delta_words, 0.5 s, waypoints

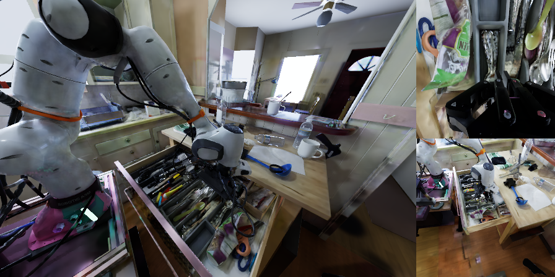R 80 487 354, -1 100 -2, -70 0 71, 10. Camera 405, 1 46 89, 100 -3 0

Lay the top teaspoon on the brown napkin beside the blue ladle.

R right 8 down 72 away 3 tipaway 1 ccw 1 close 1
